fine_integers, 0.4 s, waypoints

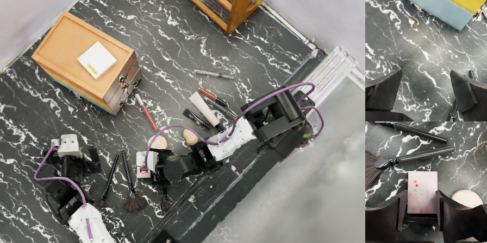R 194 111 19, 59 59 -55, 71 -70 0, 51. L 370 222 88, 62 -56 -54, -67 -75 0, 89. Camera 46 119 1264, 14 -15 -98, -71 -70 0
19430,11070,1889,-22887,-9604,-12410,5120,36994,22193,8838,23318,-8869,12635,8902

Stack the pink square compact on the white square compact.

19359,10819,6974,-22819,-9692,-12363,3848,37000,22150,8892,23328,-8789,12679,9000
